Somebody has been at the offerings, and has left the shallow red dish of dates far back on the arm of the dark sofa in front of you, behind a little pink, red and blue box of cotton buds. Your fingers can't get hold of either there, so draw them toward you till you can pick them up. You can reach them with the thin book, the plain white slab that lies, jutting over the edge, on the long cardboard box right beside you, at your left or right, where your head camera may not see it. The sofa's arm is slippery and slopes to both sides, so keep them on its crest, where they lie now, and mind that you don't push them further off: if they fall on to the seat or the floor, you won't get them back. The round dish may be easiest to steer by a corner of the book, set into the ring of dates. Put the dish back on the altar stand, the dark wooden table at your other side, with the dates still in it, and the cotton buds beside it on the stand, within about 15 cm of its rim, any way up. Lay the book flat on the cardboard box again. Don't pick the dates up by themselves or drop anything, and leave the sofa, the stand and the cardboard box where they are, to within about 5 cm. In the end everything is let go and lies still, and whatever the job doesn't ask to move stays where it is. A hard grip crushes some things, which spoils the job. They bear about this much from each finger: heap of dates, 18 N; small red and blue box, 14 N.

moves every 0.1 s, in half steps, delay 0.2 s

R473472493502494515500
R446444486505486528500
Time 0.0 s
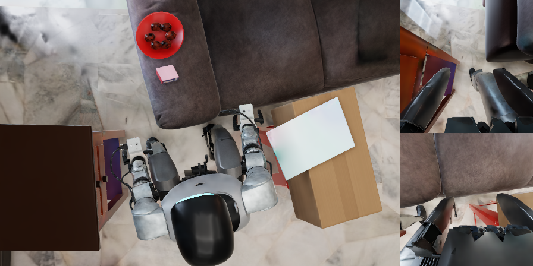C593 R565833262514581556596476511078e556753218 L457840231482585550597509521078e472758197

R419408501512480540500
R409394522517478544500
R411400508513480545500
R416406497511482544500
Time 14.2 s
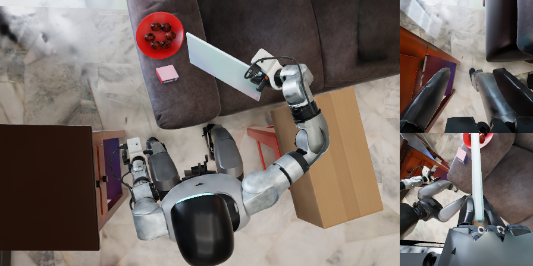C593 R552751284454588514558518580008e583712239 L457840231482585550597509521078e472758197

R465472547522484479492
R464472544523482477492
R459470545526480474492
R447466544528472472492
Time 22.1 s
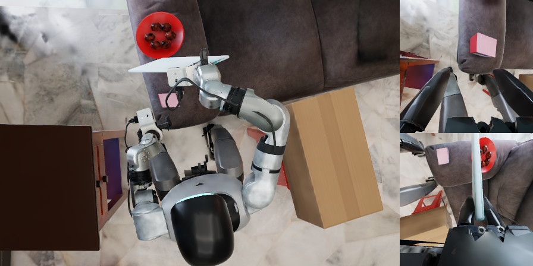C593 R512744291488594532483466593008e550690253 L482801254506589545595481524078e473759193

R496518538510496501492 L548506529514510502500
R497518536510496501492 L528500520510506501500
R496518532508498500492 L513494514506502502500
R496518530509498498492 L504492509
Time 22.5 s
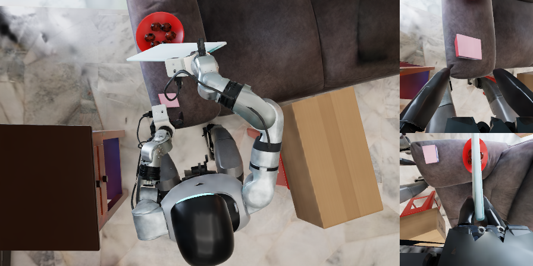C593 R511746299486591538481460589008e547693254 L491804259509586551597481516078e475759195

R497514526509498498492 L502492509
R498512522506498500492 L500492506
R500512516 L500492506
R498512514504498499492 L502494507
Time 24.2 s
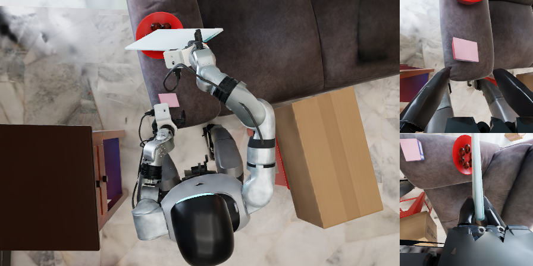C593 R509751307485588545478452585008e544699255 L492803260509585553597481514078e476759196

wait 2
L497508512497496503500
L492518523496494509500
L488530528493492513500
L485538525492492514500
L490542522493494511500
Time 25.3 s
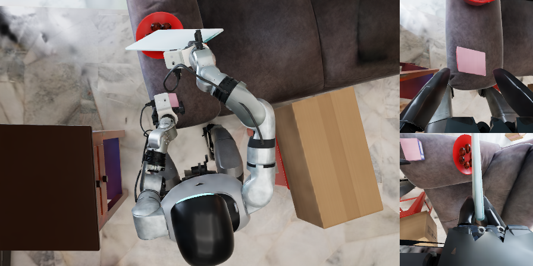C593 R509751307485588545478453585008e544699255 L490810268499587550597489521078e479757206

L499556520
L496540509499500502495
L493526494498500501495
L496510493499500502494
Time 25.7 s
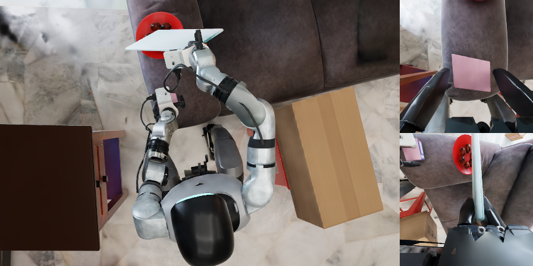C593 R509751307485588545478453585008e544699255 L491818273499587549597489521078e481753214

L498504499499500502494
L498502499499500502494
L499502498499500502494
L498500499500500500494
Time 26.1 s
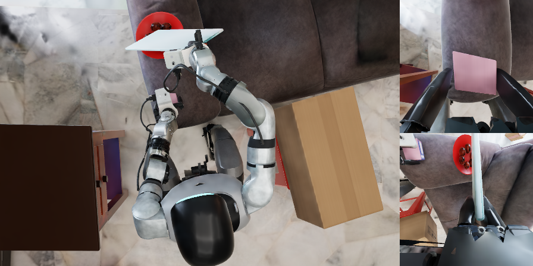C593 R509751307485588545478453585008e544699255 L490820273498587549597490522069e481752215

L499498502500500500494
L499500502500500500494
L498500501500500500494
L500500500500500500494
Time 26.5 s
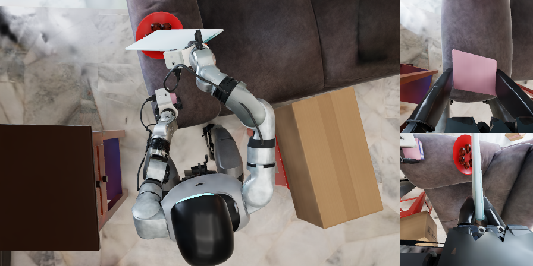C593 R509751307485588545478453585008e544699255 L490820273498587549597490522062e481752215

L500500500500500500494
L500500500500500500495
L500500500500500500495
L494474498500500500507
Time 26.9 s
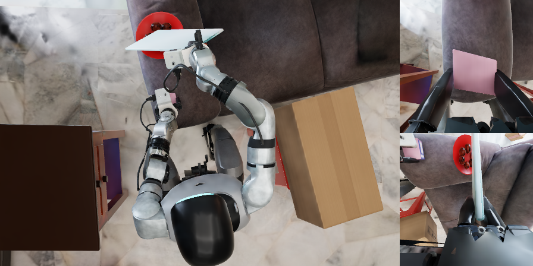C593 R509751307485588545478453585008e544699255 L490820273498587549597491522060e481752215

L486446496
L482424497
L483416502
L491444502
L500472500
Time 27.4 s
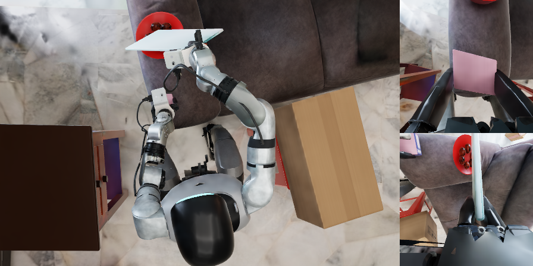C593 R509751307485588545478453585008e544699255 L487814272496588548597492522060e478755211

L504494499
L502498499
L502500499
hold
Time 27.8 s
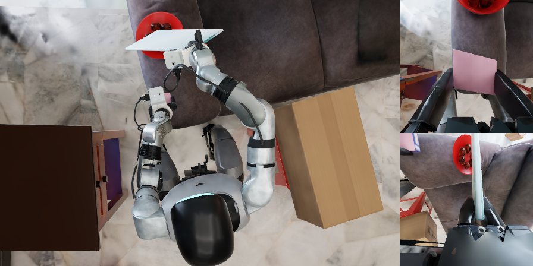C593 R509751307485588545478453585008e544699255 L485807272497587549597492521060e476755209

hold
hold
hold
R498512499500504500492 L482478491504496501500
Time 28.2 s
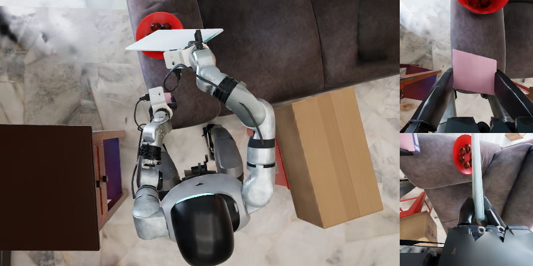C593 R509751307485588545478453585008e544699255 L486807272498587549597491521060e476755209

R497526497500506500492 L461458484508492500500
R497536495500508500492 L449440480512490501500
R495534495501508502492 L448434484514490502500
R493532496501506502492 L447432482514488502500
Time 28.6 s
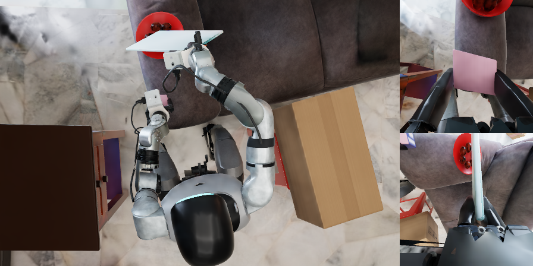C593 R509754306487588545480453586008e543700255 L481804270496586550597491524060e474756205

R493532496502506501492 L447434480514488502500
R491530494 L444434479514488502500
R497526497502504501492 L443436481514488502500
R498524499 L444436479512488501500
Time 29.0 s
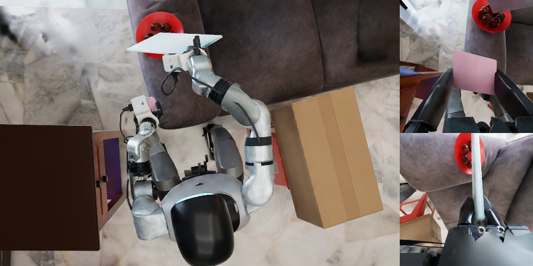C593 R508760305488588546483453586008e542704256 L472793266491582556595490530060e471757199

R497524497 L444438477512488501500
R499526496502502501492 L443438475512488501500
R502526494 L441440474512488503500
R502520492 L440444470510488503500e467492485
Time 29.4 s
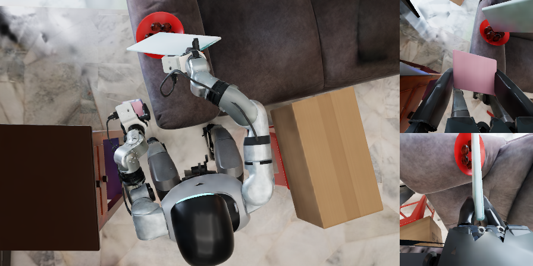C593 R508764305488587548485451586008e541707255 L463782263486577562592488536060e469757196

R501516490 L439450465508488502500e456488478
R501512490 L445454465507488498500
R501512490494500498492 L451466460506486493500
R501512488492500498492 L445476448502486494500
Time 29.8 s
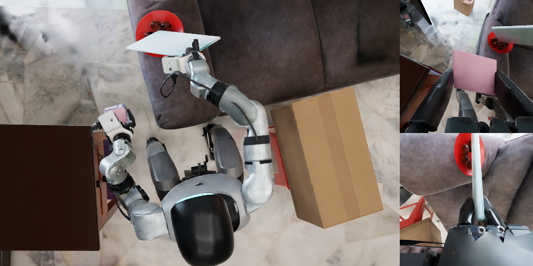C593 R508765306487586550485449585008e541708255 L451772258479573565590489542060e464756193

R502512486490500497492 L446484446499486498500e454474438
R502510484488500497492 L447488443499486496500e455468428
R503508482488500497492 L449492441500484494500
R503508480486500496492 L451494442500484492500
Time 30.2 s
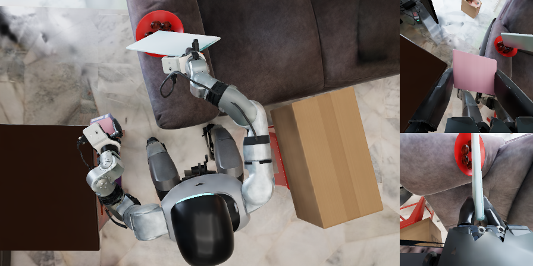C593 R508766306488586549486449585008e541708255 L442768249474574562586488550060e458753187

R504506476483498495492 L442494439497482495500
R505502474481498495492 L439496434495484495500e481462437
R504500470478498496492 L437500432495482495500e484456436
R504502468478500496492 L437496434497482495500
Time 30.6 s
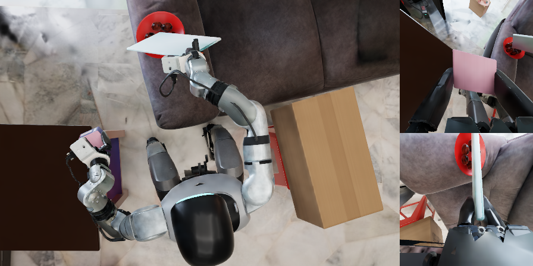C593 R508764305489588547485452586008e540707255 L434768238472576559581486557060e455749176

R504502468476500496492 L436494436499480496500
R504502468478500496492 L430496430496480499500
R505502466476498496492 L431498426494480498500
R503504466478498496492 L429498423492480498500e494458461
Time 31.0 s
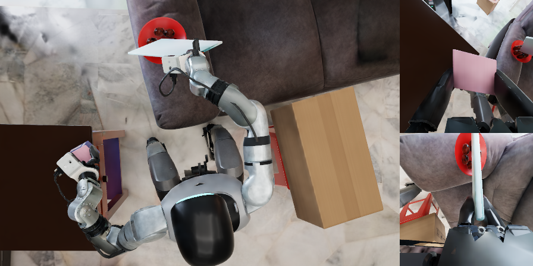C593 R509762303490591541485458590008e540705255 L426768227471579554576484563060e453742167

R503502466478498496492 L429498423492480498500e492452461
R503502466478500496492 L427496425494478498500
R503502466478500496492 L428494427496478499500
R503502466478498496492 L427494423494478500500
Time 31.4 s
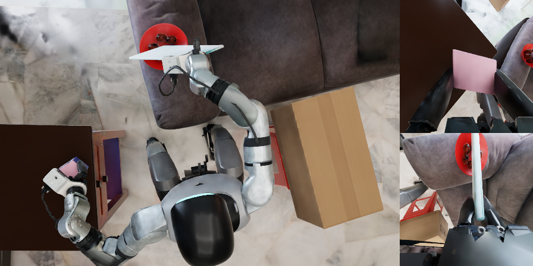C593 R509760301492593535485465592008e540703255 L417769215469582548569485570060e452736161

R501504463478498498492 L430496422492480500500
R503502464478498498492 L430496420492480500500
R501502465478498496492 L430496422492480500500e487452488
R503502464478498496492 L432502422492480498500
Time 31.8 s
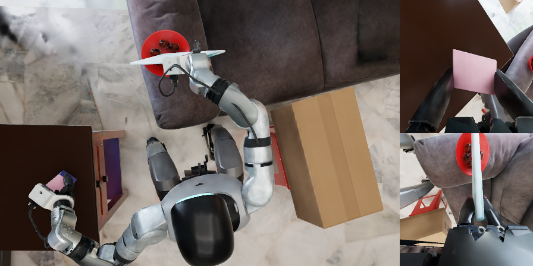C593 R510759298493596528485471595008e540701255 L407770204468585542562485577059e451731158

R503504466478498498492 L431510424493480496500
R505504466478498498492 L442514431491482494500
R506504469478498498492 L442522429489482493500
R507504467477498500492 L450528431488484491500
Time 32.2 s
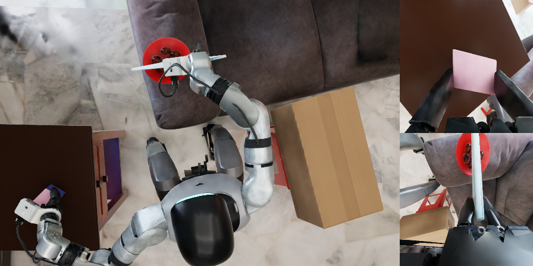C593 R510757295494597521485478596008e540700255 L398771194468587537554485583059e448724158

R508506469479498501492 L453530434488484491500
R503506472482496499492 L469520446489488495500
R504506470481496501492 L482510458490492497500
R507504467477496500492 L491502471492496500500
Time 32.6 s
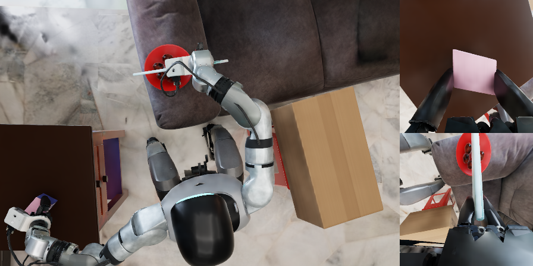C593 R512757293494599515485485598008e541699255 L391776187471590532548485587059e443721164

R509506459477496502492 L491494481495496503500
R507506456481496501492 L492492483495496503500
R505508456483496502492 L490492485497496503500
R501506463485498500492 L491492487
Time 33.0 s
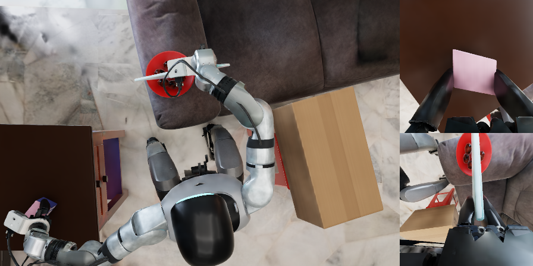C593 R514756290493599508485491598008e543698255 L390778184472591529546486588059e442721165

R498506467487498501492 L493494488
R498506468489498501492 L496494493
R498506468491496502492 L497496495
R498504468491496502492
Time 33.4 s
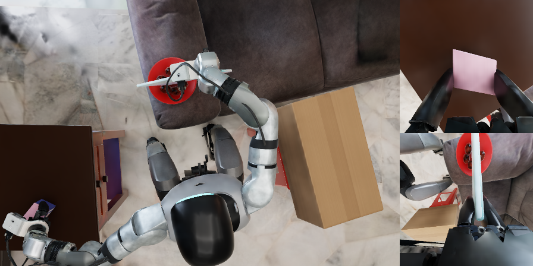C593 R515757287493600505485494599008e546697255 L389777182471591528545487588059e442720165

R498504468491496502492
R497504470491498502492
R496504476491498502492
R495504480491498502492
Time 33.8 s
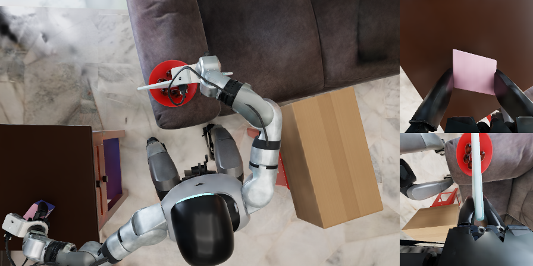C593 R516757285493600505485494599008e548697255 L389776182470591528545488589059e442720165

R494504482491496502492
R494504484491496502492
R494502484491498502492
R495502486491498502492
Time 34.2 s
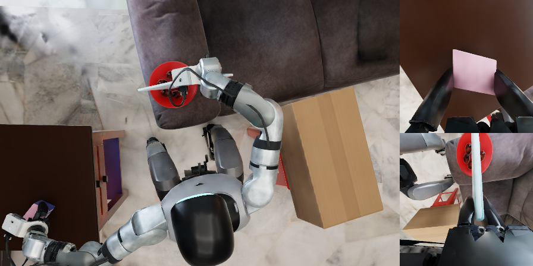C593 R516757284493600505485494599008e548696255 L389776182470591528545488589059e442720165

R495504486493498502492
R496504491
R497502495
hold
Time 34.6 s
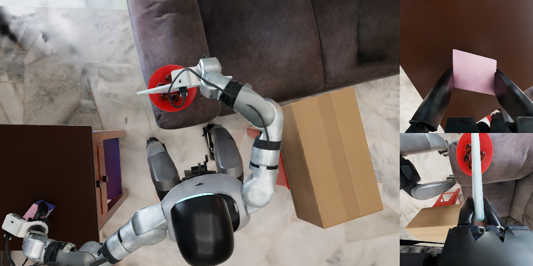C593 R516757282492600502484497599008e548696255 L389776182470591528545488589059e442720165

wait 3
R499498512 L499508502
R498496524501500498492 L499516502
R499476527 L501524498
R504456526 L503528495
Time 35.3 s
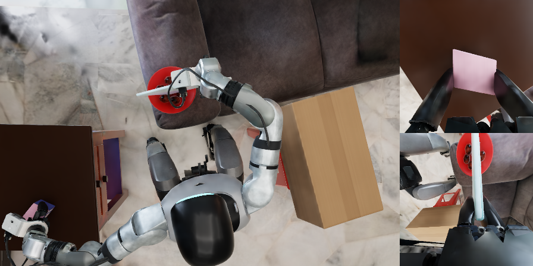C593 R515757282491600500483499599008e548696255 L389777183470591528545487588059e442720165

R505428520507502498492 L503520495
R505412522509502498492 L503512495
R507426522510504501492 L503508495
R526446519506508508492 L503506497498500499519
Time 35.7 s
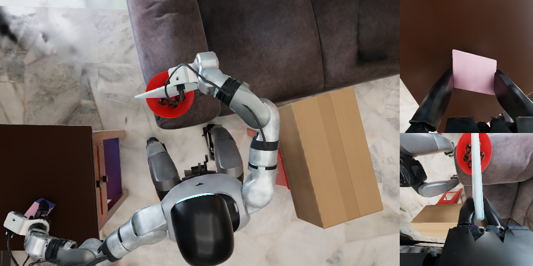C593 R514751282492600496481503598008e546694254 L389779183469591529545487588059e442722166

R543460518504510516492 L503506497496500499519
R549470511502520523492 L505506497498500499512
R537486499502524525492 L504504499
R535502493500532525492 L512474493
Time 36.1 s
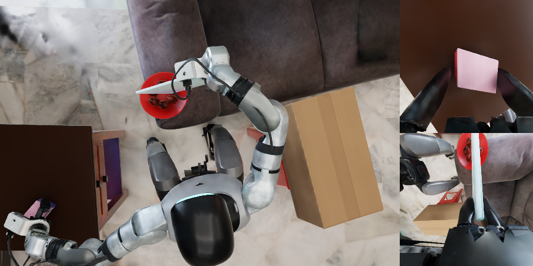C593 R518743284487599496485502599008e551690253 L389780182470591528545488588077e442722166

R533508492500538523492 L516444486
R521504499502528515492 L516448496
R521504497502530515492 L518444517512506509500
R526510495501534519492 L528440518514510518500
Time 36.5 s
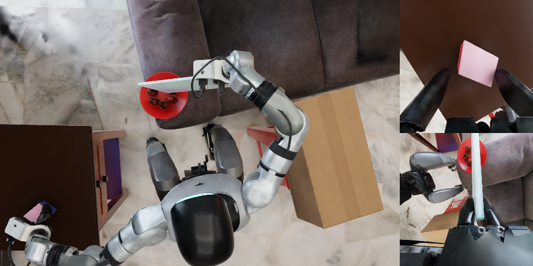C593 R525744281474596495500505600008e562690251 L391777178470592524545491589077e443720163

R542516490498544522492 L539442525510520523500
R540516488498542522492 L535446547510530525500
R537514485498540524492 L534468561504538524500
R539516485500540525492 L535482563500542523500
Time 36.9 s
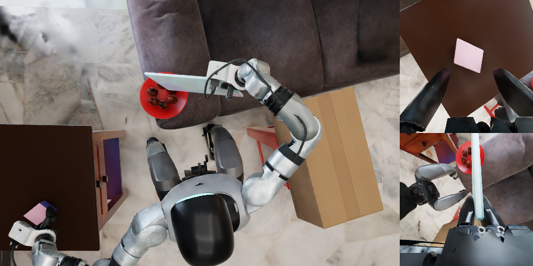C593 R531749278463593499523510597008e572693246 L397768179465588530552492585077e451718154

R539518485500540525492 L537492564498544522500
R539516485500540525492 L539500556494542521500
R537516487500542525492 L539500556496542522500
R538516487500542525492 L539500556496542522500
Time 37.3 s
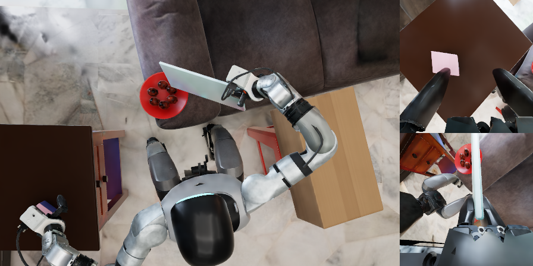C593 R540754272452588504544520588008e582695238 L403766190463584540572498569077e455719150

R541520486500542523492 L542502554496542524500
R545520487500542523492 L541502556496542522500
R545520487500542523492 L541504556494542521495
R547522487498542524492 L541504556494542521495
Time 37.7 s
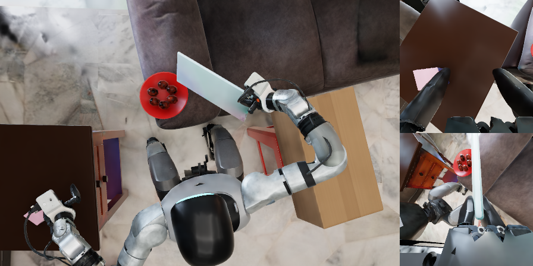C593 R547759268443581514561530573008e588695230 L410767200465581548587509549077e456720149

R547522487500542523492 L543506557494542521494
R547520486500542523492 L543506557496542522494
R546518489507544522492 L542506559496542522494
R543516486508544523492 L543506557496542522494
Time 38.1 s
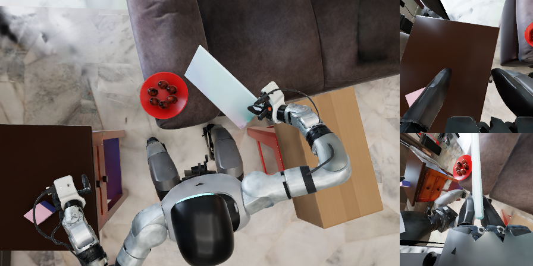C593 R554764263437574525572543555008e590695225 L417768210469579553595521525071e455719151

R538514487512544524492 L543506557496542522494
R532512488514542524492 L545508557497540520494
R524506494518540525492 L545508557497540520494
R514480526533538525492 L545510555497540520494
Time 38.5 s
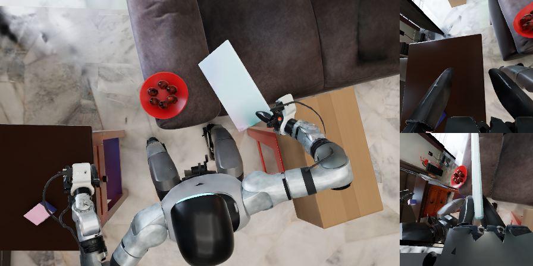C593 R562770257438566541578552534008e591698221 L424770220474577558594533499062e450719154

R514460557548536523492 L547514550497542520494
R515474539540532521492 L549520548499542520494
R521500497521532522492 L555528543501540519494
R528514480513536520492 L558536538501540519494
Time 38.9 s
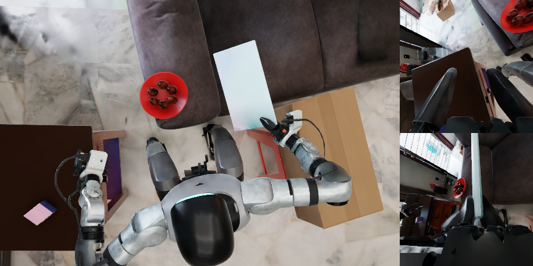C593 R565772256442551563576562520008e595707210 L432772230480576562586544474054e445718161

R528512479513536520492 L563548529501540519494
R526512480515534521492 L564556525499540520494
R525512478513534520492 L567560520499540520494
R525514476513532520492 L568564516497542520494
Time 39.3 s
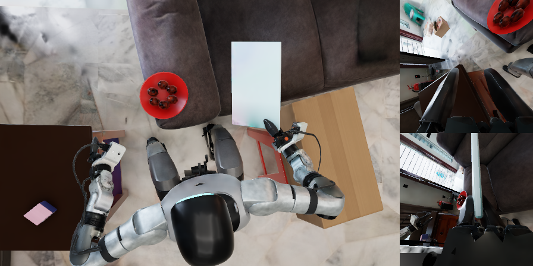C593 R569774253453536580569572508008e594716200 L441777238487572568571555456045e440720169

R526512474513532520492 L569566514497542520494
R528516472511532521492 L568564518499544520494
R530516471511532521492 L570560518498544522494
R530516471511532521492 L569558520500544523494
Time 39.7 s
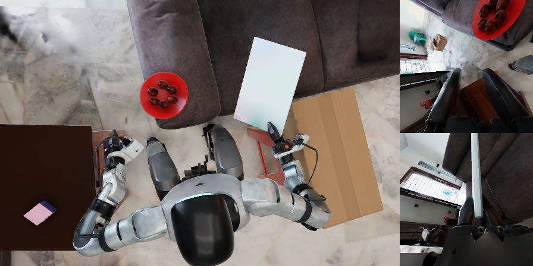C593 R573777251469523592558581500008e589726190 L452786243495570571551563441037e440729175

R533516469511532521492 L571556523500544523494
R533516469510532523492 L568556524501544521500
R533516469512532524492 L570554525501546521500
R533516469512532524492 L572554525501546521500
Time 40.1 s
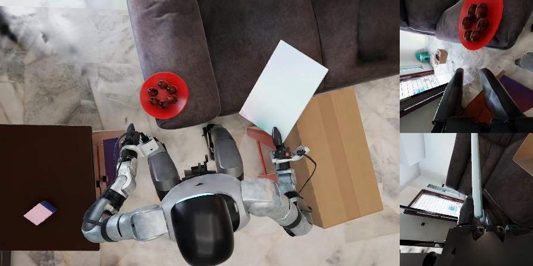C593 R579781247488513598545589493008e580734183 L463796248504570571527568432029e444738182

R533516467510532523492 L572552525503546521500
R533516467510532523492 L572552525503546521500
R531514469511530521492 L566550524503542521500
R526510472510524517492 L558544522502538517500
